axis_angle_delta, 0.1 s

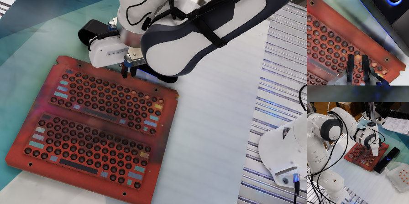R 478 -13 90, 1 1 -100, -75 -66 -1, 14. Camera 385 415 733, 1 -50 -87, -93 -31 18

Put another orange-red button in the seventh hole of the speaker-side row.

position: 0.6 1.0 -2.4; rotation: -0.14 0.30 -0.94 1.4; gripper: 1.0
